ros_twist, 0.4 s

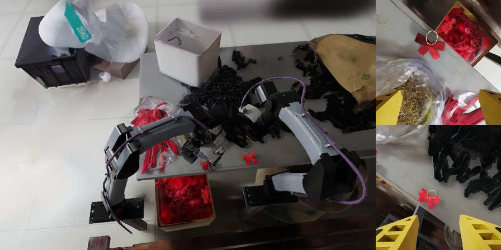R 212 -264 159, 12 10 -99, 65 -76 0, 42. L 164 -38 130, -8 -7 -99, -67 74 0, 83. Camera -186 32 915, 52 -4 -85, -9 -100 -1

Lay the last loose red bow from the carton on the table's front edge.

right_twist: {linear: {x: 0.000, y: 0.000, z: 0.000}, angular: {x: 0.00, y: 0.00, z: 0.00}}
right_gripper: {position: 0.042}
left_twist: {linear: {x: 0.002, y: 0.000, z: 0.000}, angular: {x: 0.01, y: 0.00, z: 0.00}}
left_gripper: {position: 0.083}
